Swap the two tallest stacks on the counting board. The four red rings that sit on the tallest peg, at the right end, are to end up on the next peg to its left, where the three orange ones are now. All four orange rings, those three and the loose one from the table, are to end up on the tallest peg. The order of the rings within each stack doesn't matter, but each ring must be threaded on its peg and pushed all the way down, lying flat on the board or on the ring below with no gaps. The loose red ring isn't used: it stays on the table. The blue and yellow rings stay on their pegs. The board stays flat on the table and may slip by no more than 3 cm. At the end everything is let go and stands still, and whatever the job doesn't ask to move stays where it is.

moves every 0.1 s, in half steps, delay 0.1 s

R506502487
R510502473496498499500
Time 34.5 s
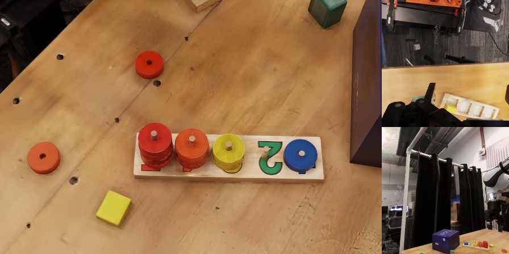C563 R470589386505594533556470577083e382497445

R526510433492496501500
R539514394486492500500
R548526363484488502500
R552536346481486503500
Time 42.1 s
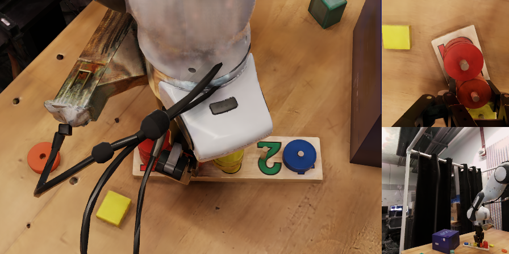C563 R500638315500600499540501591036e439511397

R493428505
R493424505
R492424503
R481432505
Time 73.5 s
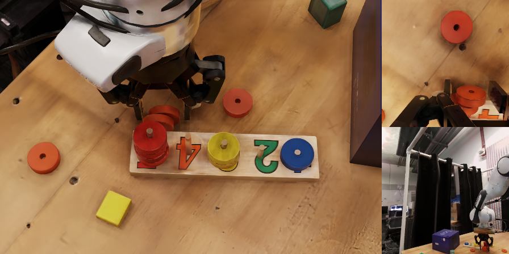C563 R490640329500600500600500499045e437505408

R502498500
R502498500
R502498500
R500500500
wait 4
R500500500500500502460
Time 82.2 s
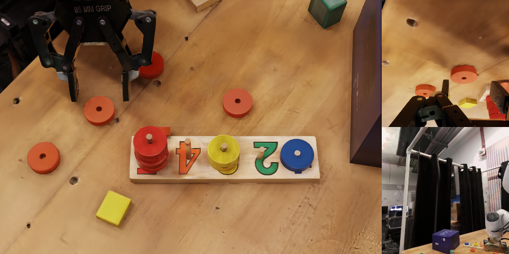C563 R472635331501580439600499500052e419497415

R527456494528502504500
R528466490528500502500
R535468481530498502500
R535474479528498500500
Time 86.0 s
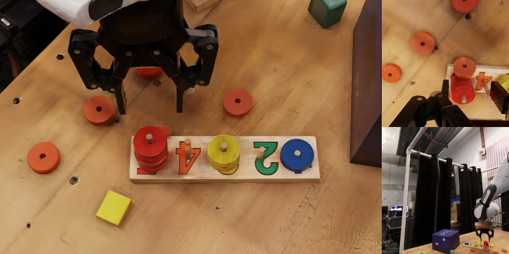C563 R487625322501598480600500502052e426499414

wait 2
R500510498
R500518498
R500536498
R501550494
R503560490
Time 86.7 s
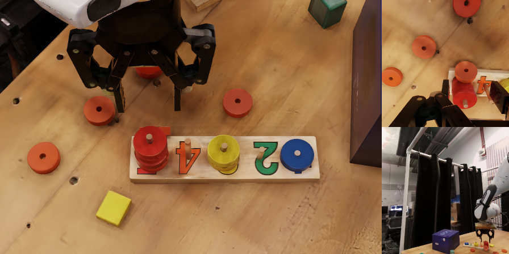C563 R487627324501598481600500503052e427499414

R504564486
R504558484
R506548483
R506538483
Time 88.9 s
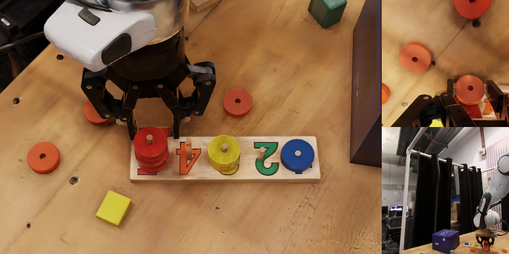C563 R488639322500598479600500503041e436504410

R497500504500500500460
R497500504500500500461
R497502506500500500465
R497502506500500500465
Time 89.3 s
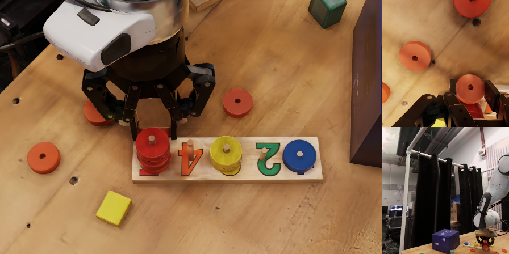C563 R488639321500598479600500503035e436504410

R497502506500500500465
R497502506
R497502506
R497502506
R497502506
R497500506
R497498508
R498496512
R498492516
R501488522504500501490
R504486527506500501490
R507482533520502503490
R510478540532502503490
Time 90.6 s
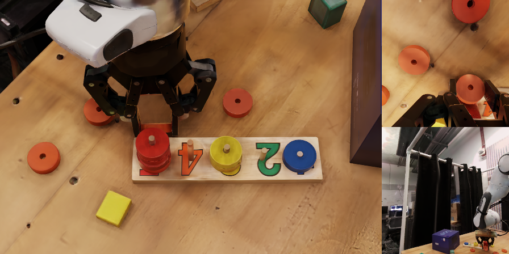C563 R488639323500598481600500503035e436504411

R518476545546502503490
R523476540550500501490
R526482532553500499490
R525490524549500499490
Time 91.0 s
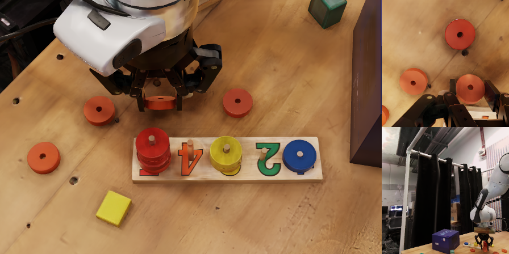C563 R489637332499600502600501502035e435504410

R523500511536500501490
R519508507532498503490
R519512507530498502490
R520510505530500502490
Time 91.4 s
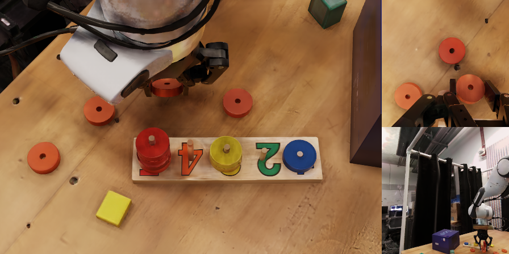C563 R491637337500598522600500502035e437506406

R516506498522500503490
R515504494520500503490
R514502498518500503490
R513502496514500502490
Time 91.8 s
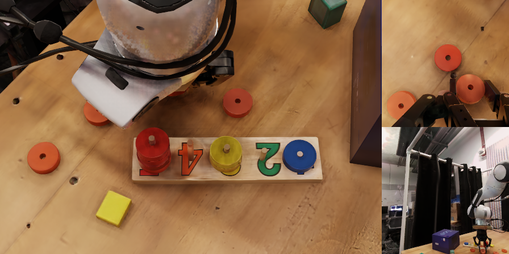C563 R492639339499594533600500503035e440509402

R509502493510500501490
R507502491
R507500491
R507498491
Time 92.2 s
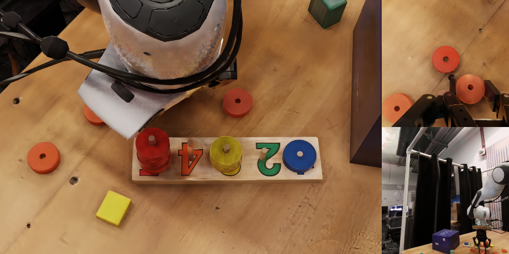C563 R493640339498593537600501503035e442511400

R507498491
R505498491
R505498493
R505498493
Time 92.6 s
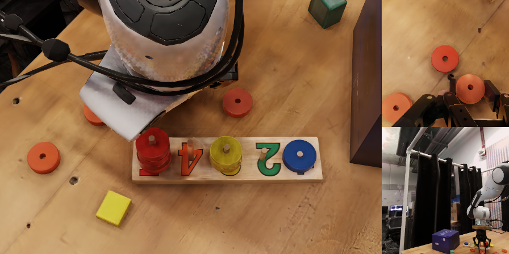C563 R493640339498593537600501503035e442512400

R503498494
R503498496
hold
hold
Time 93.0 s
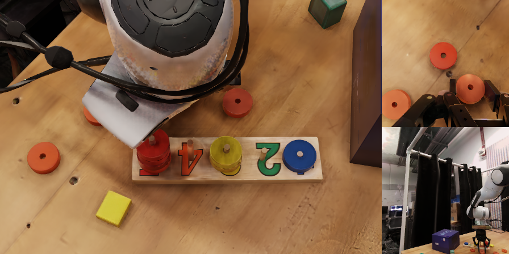C563 R494640338498593538600501503035e443512399

hold
hold
R498498502500502500521
R498498502500502500521
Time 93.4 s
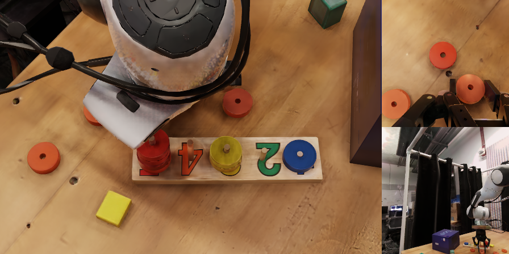C563 R494640338498592538600501503035e443513399

R498498502498502500521
R498498502498502500515
R497494504498500500506
R497488506
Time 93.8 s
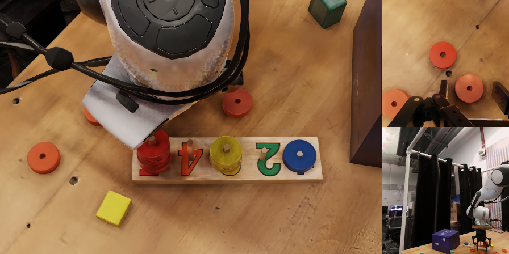C563 R494640338498592538600501503056e443513399

R495480505
R495472507
R493460507
R493452507
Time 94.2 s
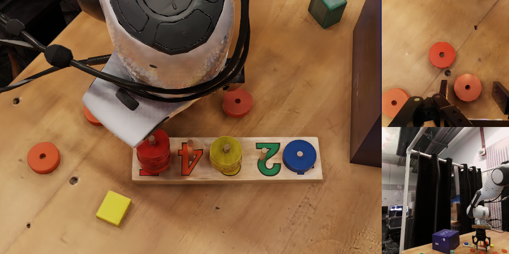C563 R494638337499593538600500503056e442512399

R490438499490486499500
R488428488480472497500
R478430469472456496500
R472436456467448493500
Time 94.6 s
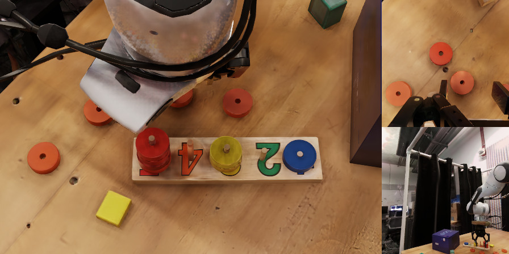C563 R495631336499594534600498509056e439509402

R467458449469450492500
R465476449471454492500
R466490453475458494500
R468498455474462496500
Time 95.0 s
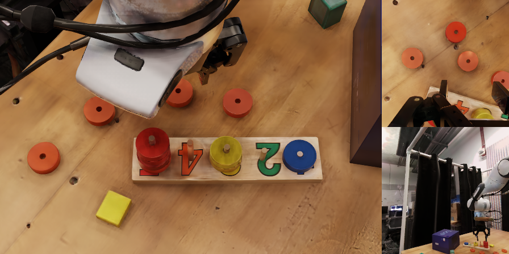C563 R493624328498598521595496531056e435506404

R467502447473458494500
R466504439471454494500
R467506445473456494500
R470508453477462495500
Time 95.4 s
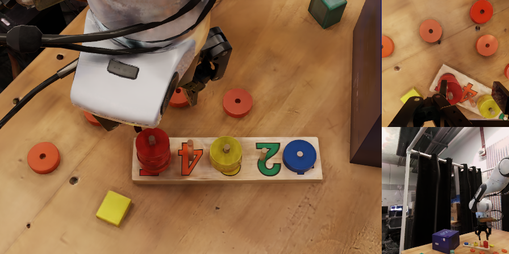C563 R490624320498600509588497548056e434505404

R478504473482472497500
R484500488488482500500
R488496496492488501500
R490492499492490501500
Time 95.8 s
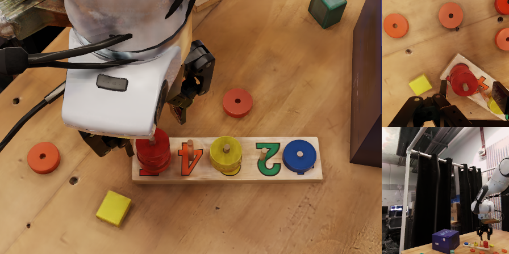C563 R488626315500600503582498557056e433505404

R490492499492490501500
R490492501494490501500
R492494503496494501500
R495496503
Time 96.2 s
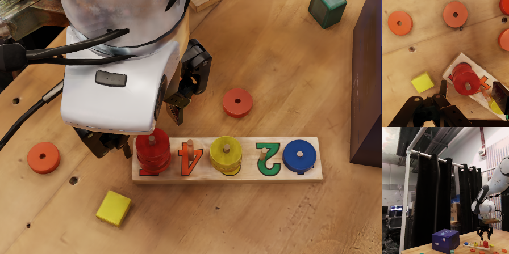C563 R487626315500600501581500559056e432504404

hold
hold
hold
hold
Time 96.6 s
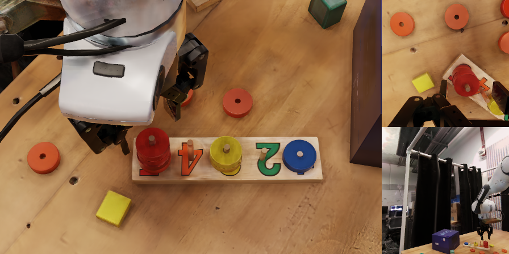C563 R487625316499600500580500560056e431504405

hold
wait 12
R503510496
R505518497
R505536495
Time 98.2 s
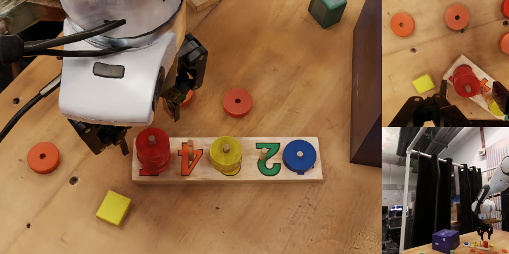C563 R486626316499600500580501560056e432504405

R507548495
R507556495
R508558499
R510548501
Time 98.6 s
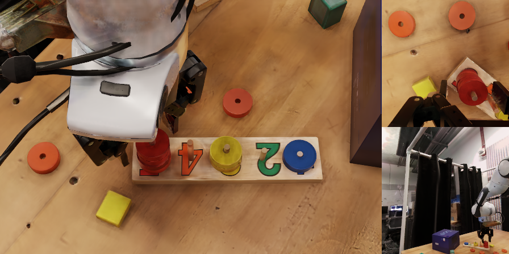C563 R486632315497600499580503560056e435506403

R510538503501500494500
R510526503501500492500
R510518503503500492500
R507512505503500492494
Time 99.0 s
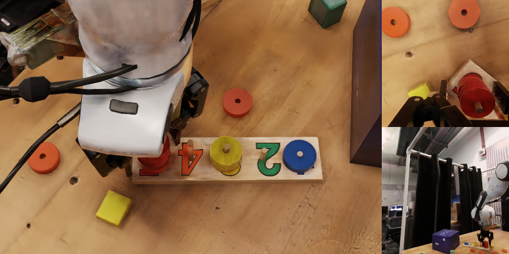C563 R486637314496600499580504560056e438508402

R505510505503500492494
R505508505503500492492
R505508505503498492500
R505506505503498492494
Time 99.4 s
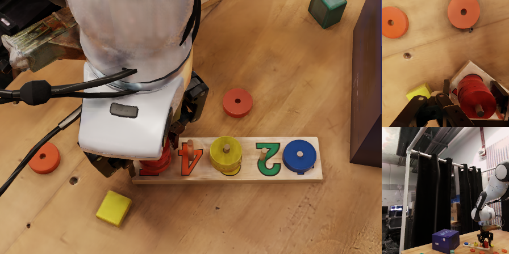C563 R486638314497600499581503559047e438509401

R507506505503498492500
R507506505503498492495
R507506505503498494500
R503504505
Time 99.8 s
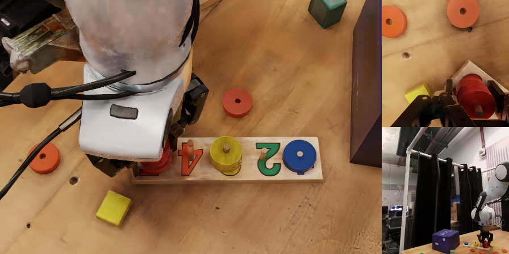C563 R487639314498600499580502560042e438509401

R501504504
R501504504
R501504504
R501504504
R501504504
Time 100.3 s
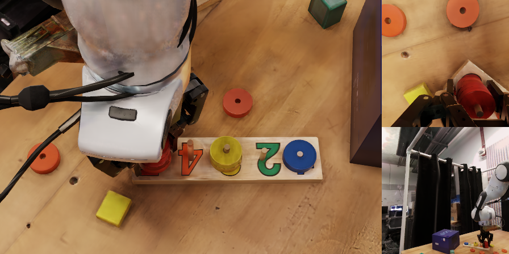C563 R487639314498600500580501560041e438509401

R501504504
R501504504
R501504504500500498460
R501504504500500498460
R499504504500500498461
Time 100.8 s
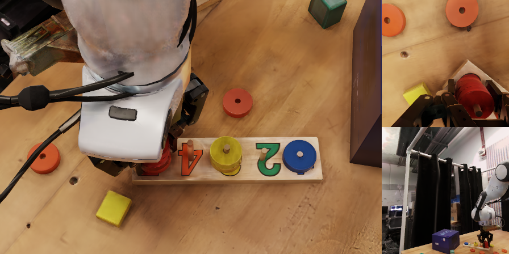C563 R487639314499600500580501560038e438509401

R497506504500500498463
R497506504500500498463
R497506504500500500463
R497506504
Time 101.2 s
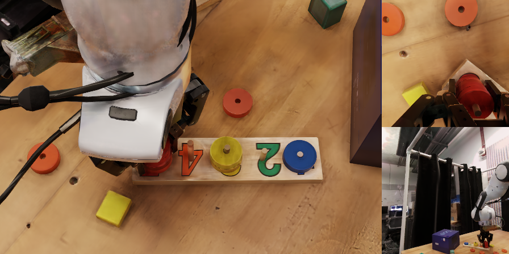C563 R488638314499600500580501560037e437508401

R497506504
R497506504
R497506504
R497500504
R497496504
R497488504
R497480504
R497466504
R497452504
R497438504500494500490
R495428505502488500490
R493422505502478502490
R489422505501470504490
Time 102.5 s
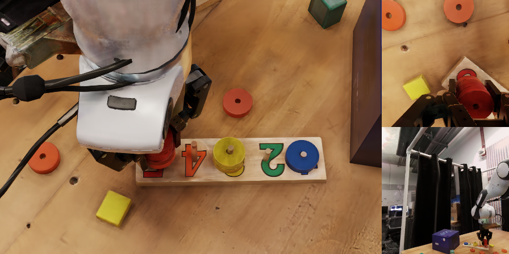C563 R489634314502600499578499562037e436507402

R490422503501466506490
R488424502501464506490
R504432503499460506490
R518440503499458504490
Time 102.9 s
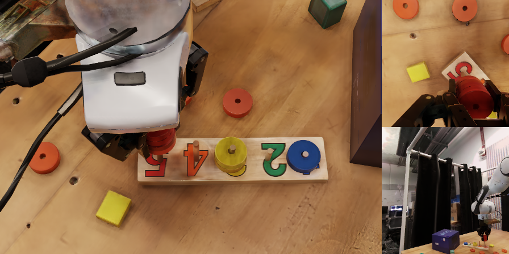C563 R489625314502600500567499574037e432504404

R534460501499456506490
R540476500501456506490
R529486496501466508490
R516504490499472508490
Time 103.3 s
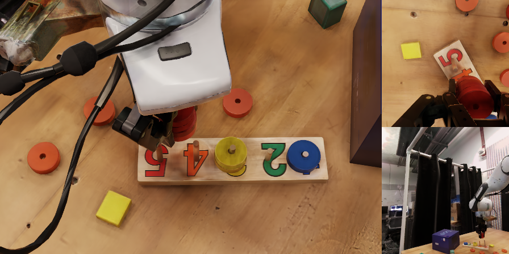C563 R495621316503600500550499586037e432504405

R506516487499476508490
R500520486499478508490
R502518484499480506490
R502510484497484506490
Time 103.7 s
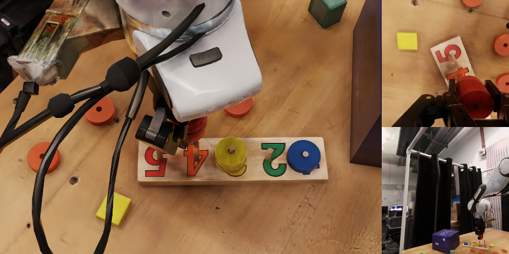C563 R497624316502600501540498592037e434506404

R504506484497490504490
R502506484497494504490
R502508486
R502508486
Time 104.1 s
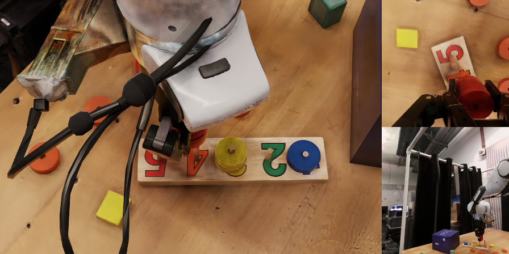C563 R497627316501600501536499593037e435507402

R502504486
R502498486
R502494488
R502494488
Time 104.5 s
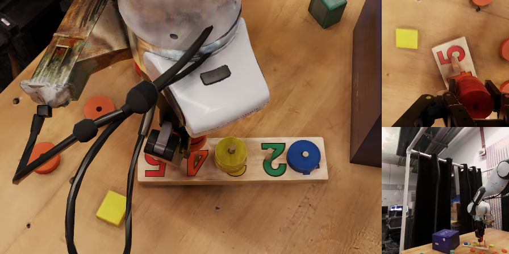C563 R497628316500600501535499594037e436507402

R502494488
R499494492
R499496496
R496498499
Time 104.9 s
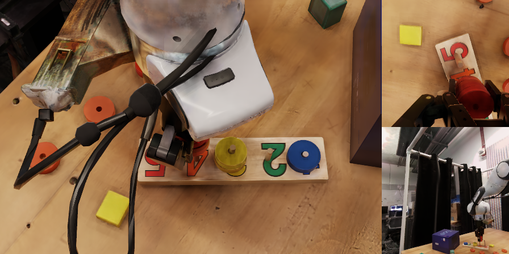C563 R498628314500600500535500594037e437508401

R496498501
R497498504
R497498504
R497498504
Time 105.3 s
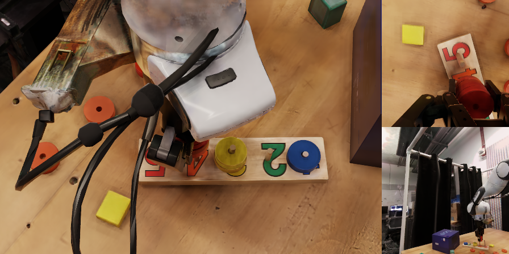C563 R498628314500600500534500594037e437508401

hold
hold
hold
hold
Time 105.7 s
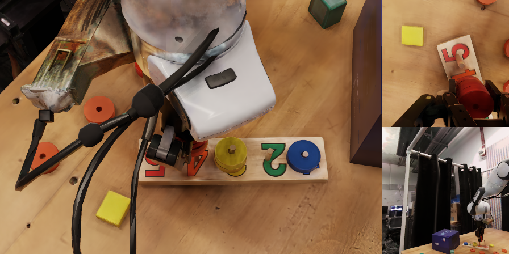C563 R497628314499600500534500594037e437508401

R506498501
R510498499
R510498499
R508500499
R504504499
R502506498
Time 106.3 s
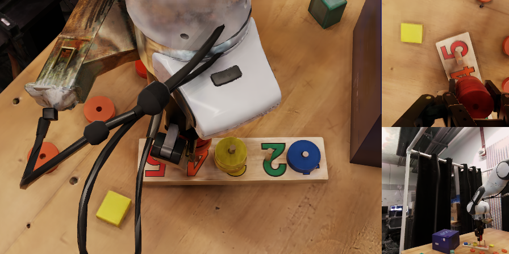C563 R498627314500600500534500594037e437508401

R502506498
R502504498
R502504498
hold
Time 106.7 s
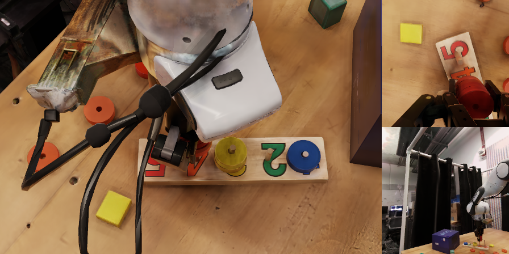C563 R498628314499600500535500594037e437508401

hold
hold
R502502500
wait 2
R502504500
R500504500
R500504500
R502504500
R502506500
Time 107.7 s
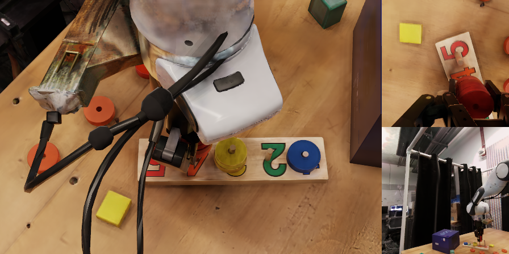C563 R499628314499600500535500594037e438508401

R500508500
R500510502
R500514502
R500516502
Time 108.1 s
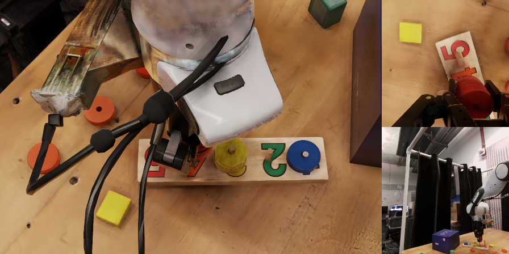C563 R499629314499600500535500594037e438509400

R500516502
R500516502
R499518504
R499516504
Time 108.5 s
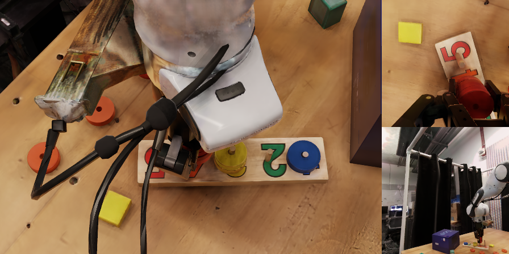C563 R499632314498600500534501594037e439510400

R499516504
R499518504
R499516504
R499516506
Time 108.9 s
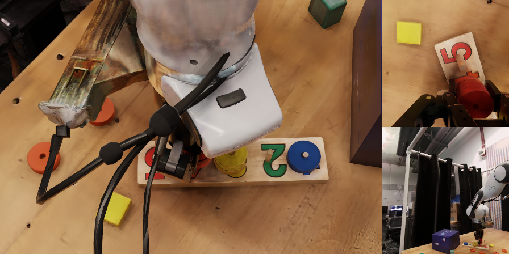C563 R499634313498600499534501594037e440511399

R499518506
R499516506
R499518508
R499518508
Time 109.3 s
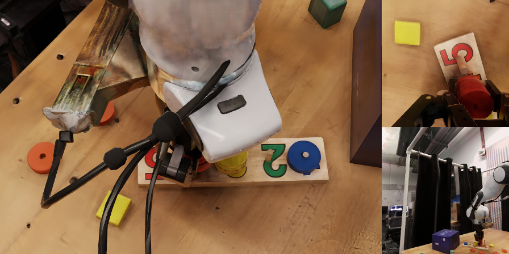C563 R499636313498600499534502594037e441511398

R499516508
R499510508
R499506508
R499502508503502494490
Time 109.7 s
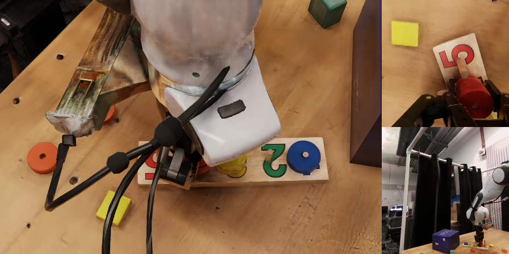C563 R499638313497600499534502594037e442512398

R499502508503502494490
R499502508
R497500506
R497500508
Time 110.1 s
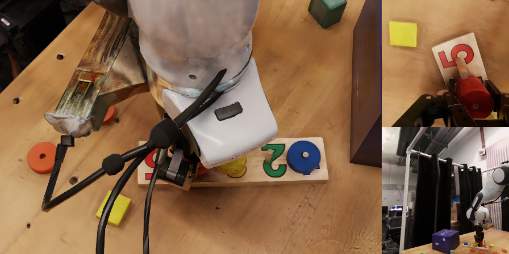C563 R499638313499600500536501593037e441512398

R497500508
R497500508
R497500508
R497500506
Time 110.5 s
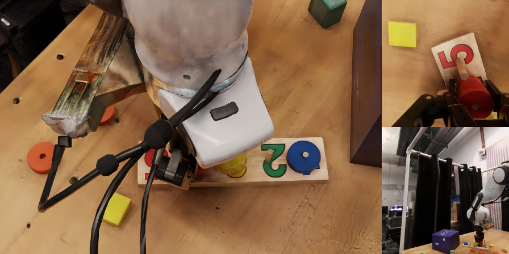C563 R499639314500600500535500594037e441512398

R497500506
hold
hold
hold
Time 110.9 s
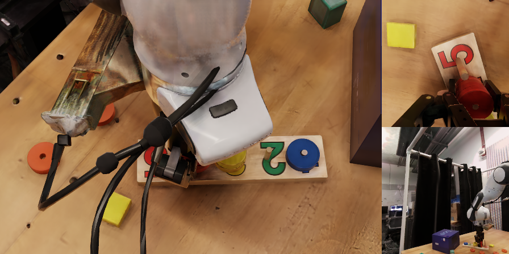C563 R499639314500600500535500594037e441512398

hold
hold
R500500500500500500519
R500498500500500500519
R500498500500500500519
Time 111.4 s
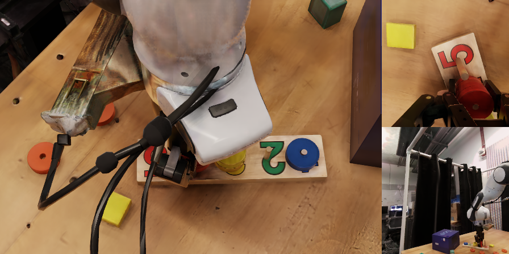C563 R498639314500600500535500594040e441512398

R500496498500500500513
R503490496
R503484496
R500474498
